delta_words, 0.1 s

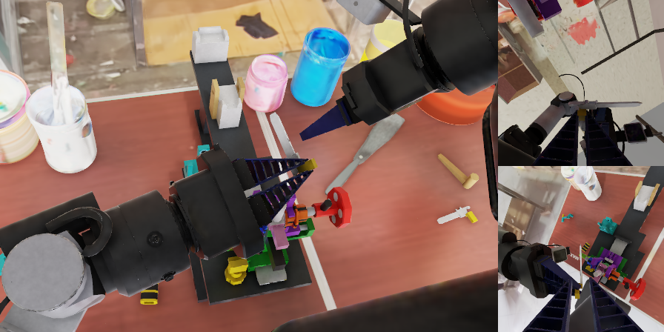R 130 425 328, -60 80 8, 64 43 64, 25. L 123 459 298, 86 -2 51, -47 -43 77, 11. Camera 856, 11 83 54, 99 -14 0

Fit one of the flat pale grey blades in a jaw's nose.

R left 3 down 3 away 1 tipaway 0 close 9 L up 1 away 1 tipaway 0 close 11
